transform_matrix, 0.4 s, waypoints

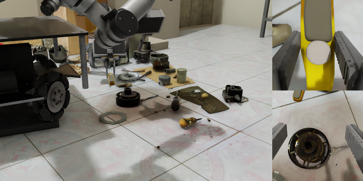R 387 -90 234, 5 57 -82, 100 -9 0, 51. L 374 138 56, -17 -47 -87, -95 32 1, 28. Camera -79 -1089 484, 40 84 -36, 90 -43 0
right matrix: 0.075 0.996 0.053 0.387 0.819 -0.092 0.566 -0.090 0.568 0.001 -0.823 0.234; gripper: 0.051
left matrix: -0.270 -0.948 -0.167 0.374 -0.823 0.317 -0.471 0.138 0.499 0.011 -0.866 0.056; gripper: 0.028

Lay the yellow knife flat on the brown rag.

right matrix: 0.076 0.996 0.053 0.387 0.820 -0.092 0.566 -0.090 0.568 0.000 -0.823 0.234; gripper: 0.050
left matrix: -0.159 -0.982 -0.100 0.384 -0.856 0.188 -0.482 0.059 0.492 0.010 -0.871 0.149; gripper: 0.000
